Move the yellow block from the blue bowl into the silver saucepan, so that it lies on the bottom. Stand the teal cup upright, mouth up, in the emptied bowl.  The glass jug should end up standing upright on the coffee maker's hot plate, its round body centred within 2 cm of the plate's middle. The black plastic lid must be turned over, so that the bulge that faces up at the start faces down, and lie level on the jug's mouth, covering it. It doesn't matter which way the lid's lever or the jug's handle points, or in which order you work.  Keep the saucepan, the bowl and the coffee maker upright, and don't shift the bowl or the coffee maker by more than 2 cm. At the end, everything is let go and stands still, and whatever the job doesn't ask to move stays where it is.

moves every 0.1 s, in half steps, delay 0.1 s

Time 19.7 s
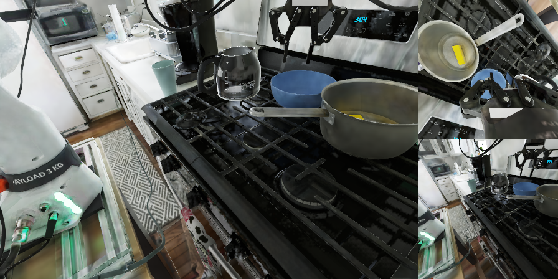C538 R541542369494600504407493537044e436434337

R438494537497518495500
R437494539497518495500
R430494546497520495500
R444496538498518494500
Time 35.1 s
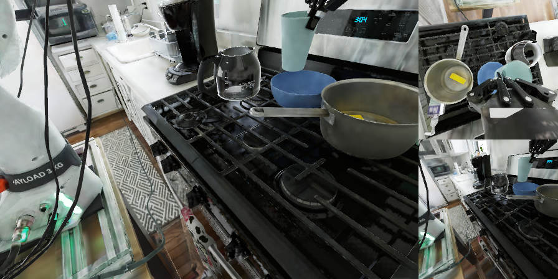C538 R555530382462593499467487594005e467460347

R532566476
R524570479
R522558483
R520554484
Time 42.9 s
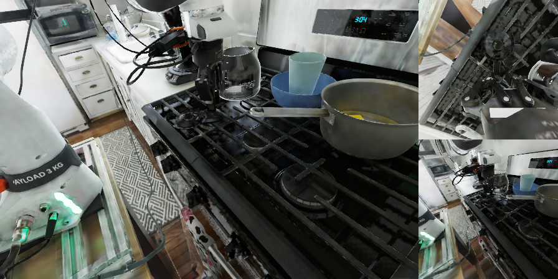C538 R495568373500600501532499595037e412428333

R491524501
R491518501
R494514502
R494510502
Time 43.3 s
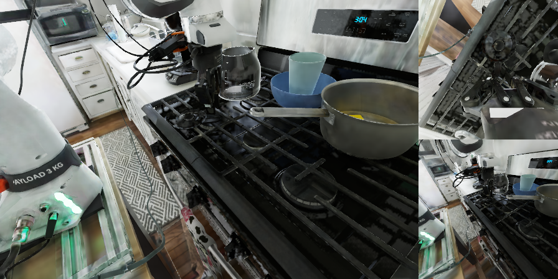C538 R494570373499600500533500594037e414428334

R496508501
R496506501
R496506501
R494506502
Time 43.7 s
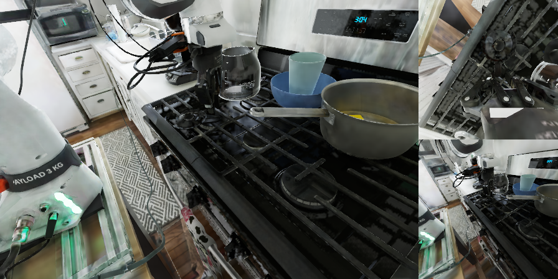C538 R494570373500600500533500594037e414429334

R494506502
R496504501
hold
hold
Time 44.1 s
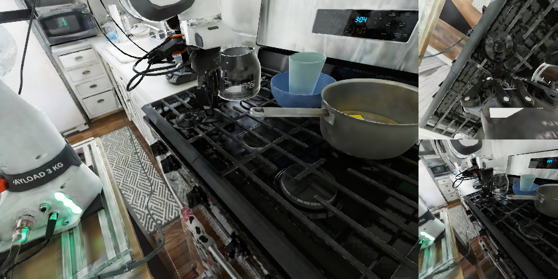C538 R493571373500600500533500595037e414429334

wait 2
R502510499
R502522499
R502532499
R501536497
R501532497
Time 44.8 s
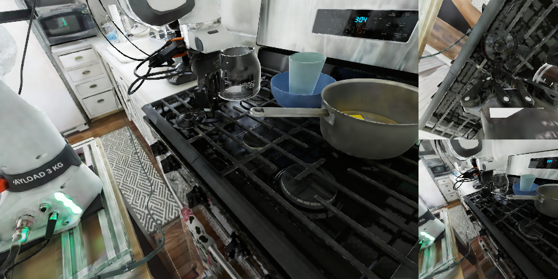C538 R493574373500600500532500595037e417429335

R502522499
R503518498
R503516498500502500500
R503518498
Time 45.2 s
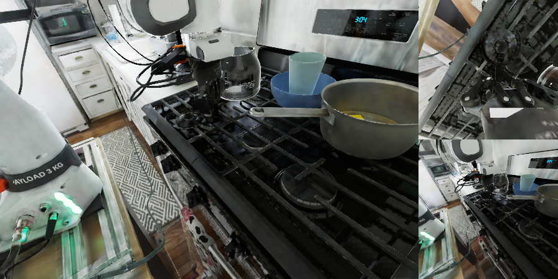C538 R493577373500600500532500595037e420430336

R503520498
R502516496
R502512496
R502506496
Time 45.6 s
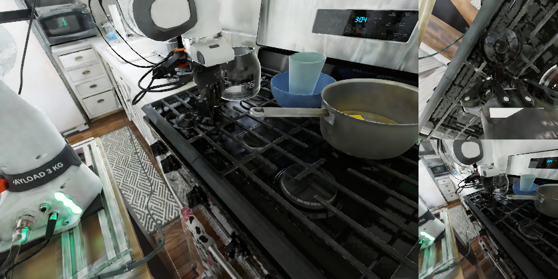C538 R493580374500600500533500594037e422430337

R504502495
R504500495
R504500495
R504500495
R504500495
R502500496
hold
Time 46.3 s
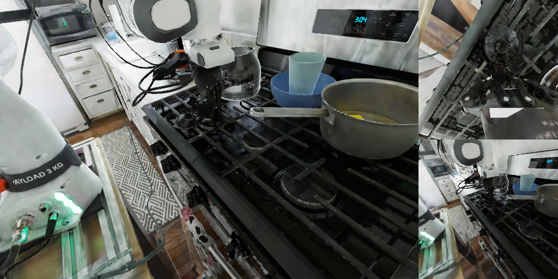C538 R493580373500600500533500594037e422430337

hold
hold
R502500499500500500463
R502500499500500500463
R502500499500500500465
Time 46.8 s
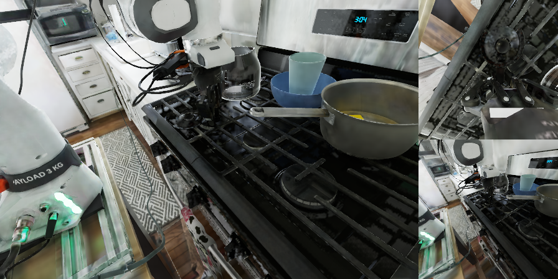C538 R493580373500600500533500594030e422430337

R500496500502500499474
R501496504502500499477
R501496504502500499477
R501496504502500499477
R501496504
R501496504
R501496504
R501496504
R502470503502506499490
R504442502502510499490
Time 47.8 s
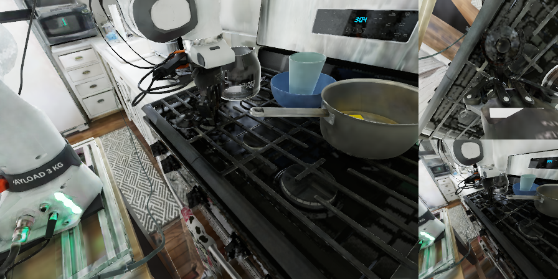C538 R493580372500600500534501594023e421430337

R508418502500524500490
R507400500501538502490
R506392501501546504490
R503392501502550503490
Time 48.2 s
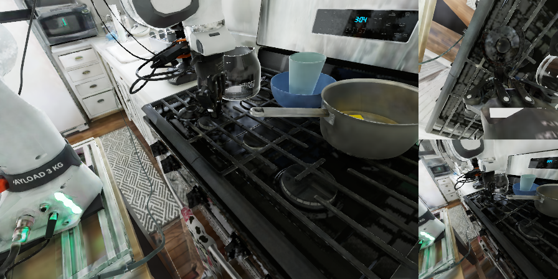C538 R497570372501600499547500588023e415429334

R501396502503552505490
R499400503503554505490
R500402507503554508490
R501404512503552508490
